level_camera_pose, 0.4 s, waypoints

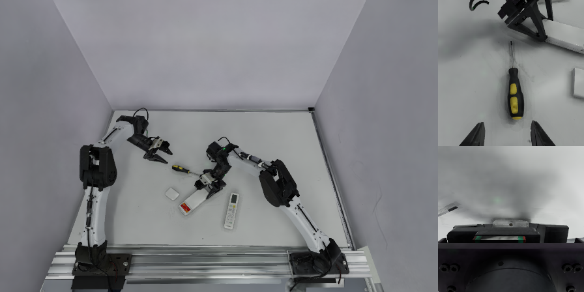R -62 948 398, -57 65 -50, 68 3 -74, 54. L -231 890 541, 76 61 -23, -32 5 -94, 46. Camera 964, 0 83 56, 100 0 0
R484737350443565450568503426054 L442723385576561477468505406046

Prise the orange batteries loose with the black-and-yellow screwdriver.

R485738350444566451567502426013 L443723383577558473468498405045
